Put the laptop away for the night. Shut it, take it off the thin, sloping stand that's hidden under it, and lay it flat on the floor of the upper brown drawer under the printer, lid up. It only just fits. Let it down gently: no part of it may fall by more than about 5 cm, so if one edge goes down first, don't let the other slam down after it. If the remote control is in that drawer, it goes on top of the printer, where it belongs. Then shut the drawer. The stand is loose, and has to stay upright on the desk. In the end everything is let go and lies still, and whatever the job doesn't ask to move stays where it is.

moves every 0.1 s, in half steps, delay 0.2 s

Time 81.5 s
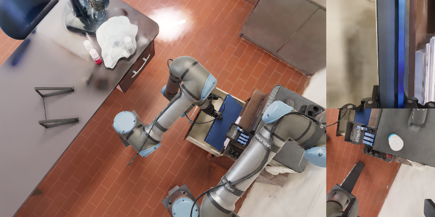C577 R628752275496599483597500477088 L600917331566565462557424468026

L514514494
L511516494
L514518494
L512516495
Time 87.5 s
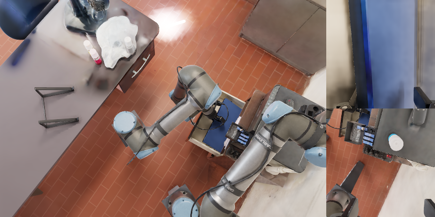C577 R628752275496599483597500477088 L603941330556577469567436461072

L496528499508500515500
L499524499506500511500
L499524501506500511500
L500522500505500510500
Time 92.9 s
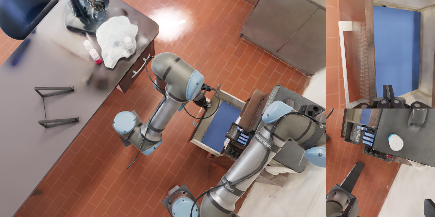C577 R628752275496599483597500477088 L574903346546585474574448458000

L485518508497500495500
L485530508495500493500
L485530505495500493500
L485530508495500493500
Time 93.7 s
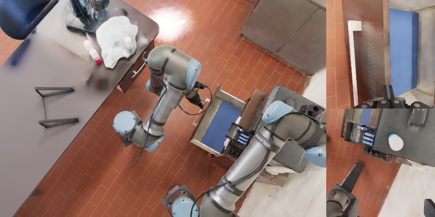C577 R628752275496599483597500477088 L568909350553579470569439461000

L497536500498500496500
L497534500
L499534501497500497500
L497534500497500497500
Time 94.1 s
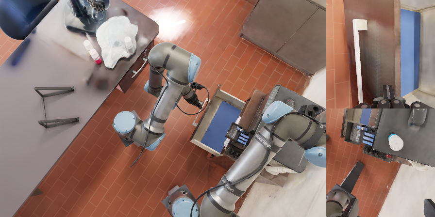C577 R628752275496599483597500477088 L568915350555578469567437461000

L497536500496500496500
L497534500
L510528495498500496500
L519520488
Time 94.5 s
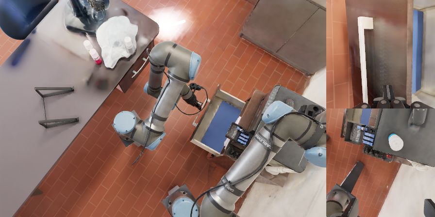C577 R628752275496599483597500477088 L567921350556576468566435463000

L526516483
L526514483
L526514483
L527514481499500499500
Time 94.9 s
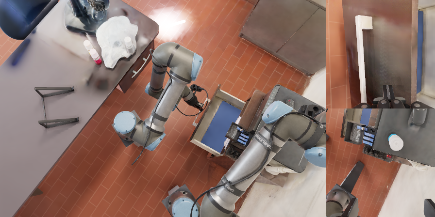C577 R628752275496599483597500477088 L571924348557575468565434462000

L523514483
L524510482
L524506482
L529502480
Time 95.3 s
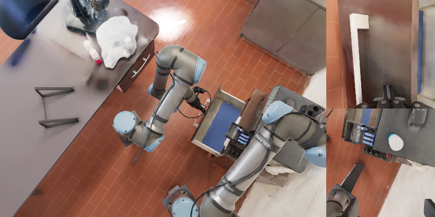C577 R628752275496599483597500477088 L576926346558575468565434463000

L529502480
L529502480
L527504481
L527504481
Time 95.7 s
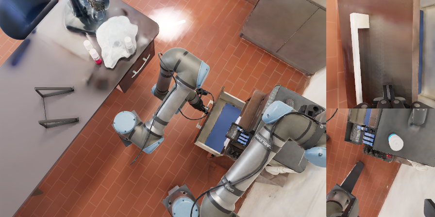C577 R628752275496599483597500477088 L581926343558575468565434463000

L527504481
L529502480
L529502480
L529502480
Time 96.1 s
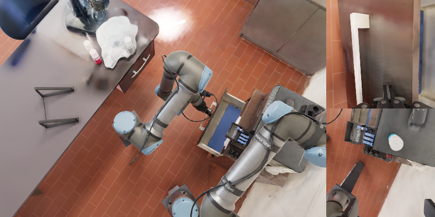C577 R628752275496599483597500477088 L586926340558575468565434463000

L529502483
L529504483
L529504483
L529504480
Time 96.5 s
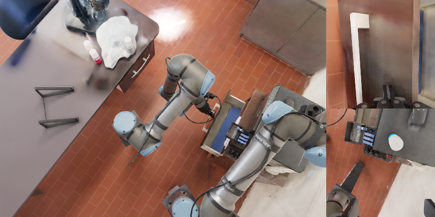C577 R628752275496599483597500477088 L591926337558575468565434463000

L527502481
L529502480
L527502481
L529504480
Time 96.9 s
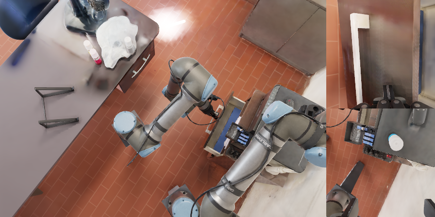C577 R628752275496599483597500477088 L596926334558575468565434463000

L527504481
L527504481
L527502481
L529502480
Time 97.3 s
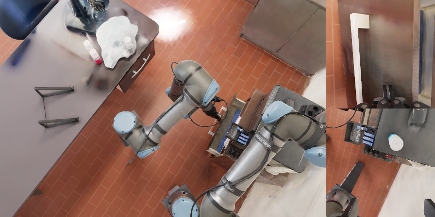C577 R628752275496599483597500477088 L602926331558575468565434463000

L527504481
L518504486
L513504488
L513504488
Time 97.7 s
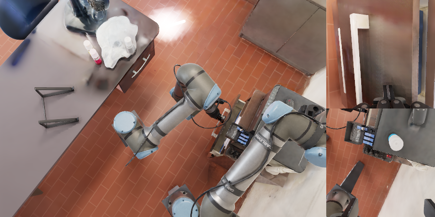C577 R628752275496599483597500477088 L607926328558575468565433463000

L519504485
L518504486
L516504488
L513504488
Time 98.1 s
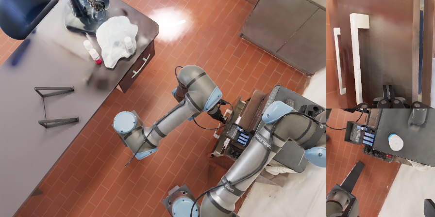C577 R628752275496599483597500477088 L609926327558575468565434463000

L512504489
L511504491
L509504492
L508504491
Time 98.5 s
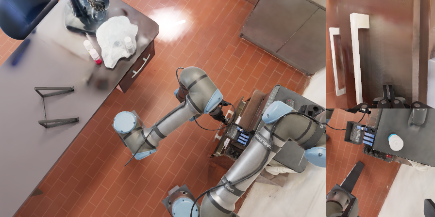C577 R628752275496599483597500477088 L612926325558575468565434463000

L507504493
L507504493
L505504494
L505504494
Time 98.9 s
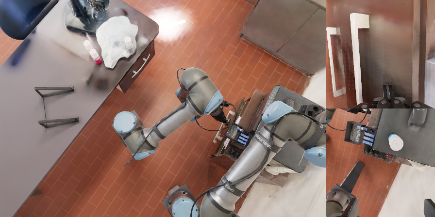C577 R628752275496599483597500477088 L614926324558575468565434463000

L505504494
L505504494
L502504494
L502504494
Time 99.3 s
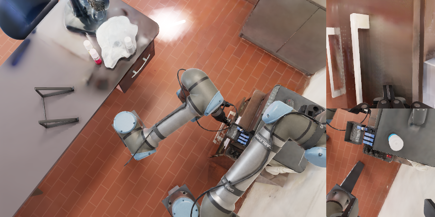C577 R628752275496599483597500477088 L615926324558575468565434463000

L502504494
L505502494
L504502496
L504504496
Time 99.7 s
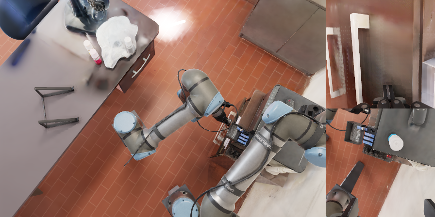C577 R628752275496599483597500477088 L616926323558575468565434463000

L504504496
L505502494
L504502493
L502502494
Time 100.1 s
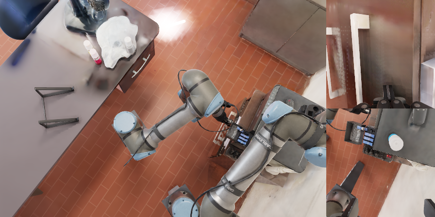C577 R628752275496599483597500477088 L616926323558575468565434463000

L501502496
L500502497
L500502497
L500502497
L500502497
L500502497
L500502497
L501502496
L504502493
L507502493
L507502493
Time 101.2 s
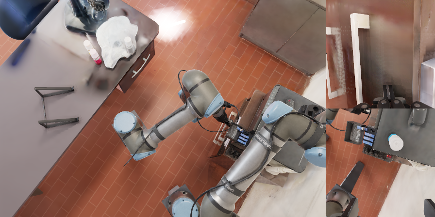C577 R628752275496599483597500477088 L617926322558575468565434463000

L505502494
L500500500
L500500500
L496498499
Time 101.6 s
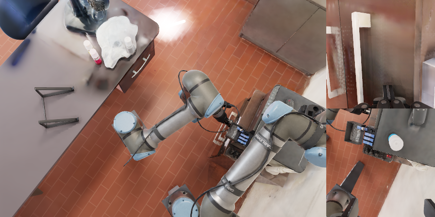C577 R628752275496599483597500477088 L617926322558575468566434463000

L499496501
hold
hold
hold
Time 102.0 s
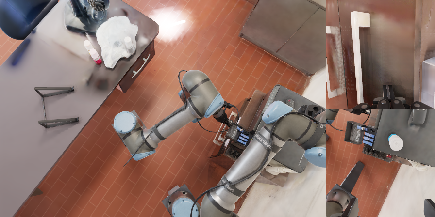C577 R628752275496599483597500477088 L617926322558575467565434463000

hold
L480470514500500500529
L458444527500500500529
L440420535500500500540
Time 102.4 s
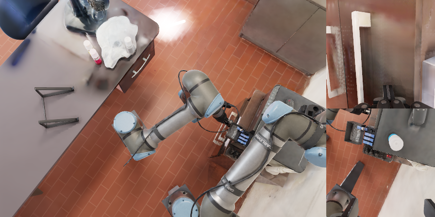C577 R628752275496599483597500477088 L616925322558575467565434463000

L440422535500500500540
L440420535500500500540
L440422535500500500540
L463450521500500500538
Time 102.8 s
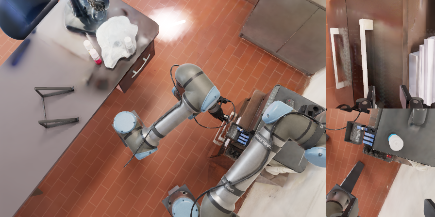C577 R628752275496599483597500477088 L605911329558575467565434463049

L484478509500500500526
L500502500500500500514
hold
hold
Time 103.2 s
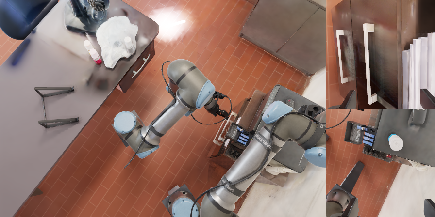C577 R628752275496599483597500477088 L601904332558575467565434463087

L500504497
L500502497
hold
hold
hold
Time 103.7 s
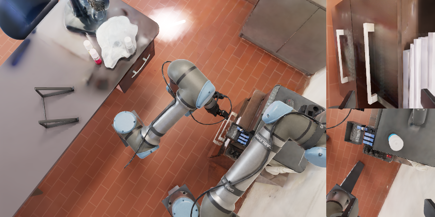C577 R628752275496599483597500477088 L601905331558575467565434463087

hold
hold
hold
hold
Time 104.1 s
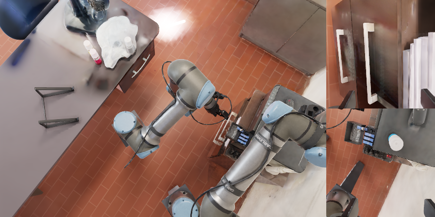C577 R628752275496599483597500477088 L601905331558575467565434463087

hold
hold
hold
hold
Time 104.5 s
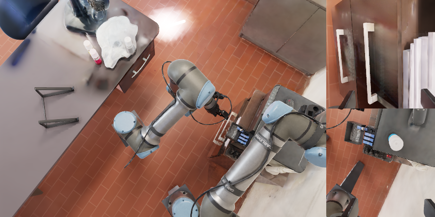C577 R628752275496599483597500477088 L601905331558575467565434463087

hold
hold
hold
hold
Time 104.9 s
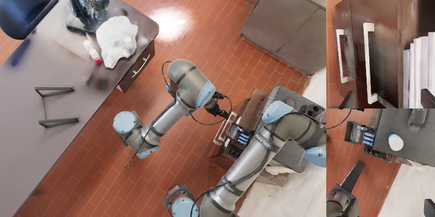C577 R628752275496599483597500477088 L601905331558575467565434463087

done
